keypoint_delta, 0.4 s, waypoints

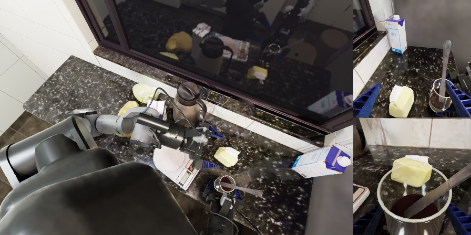R 207 783 46, 28 34 90, 96 0 -29, 94. L 156 605 136, 93 28 -24, -25 1 -97, 102. Camera 837, 0 91 41, 100 0 0

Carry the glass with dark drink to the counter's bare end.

R499498497490501504509501498 L500503499497500494501501502
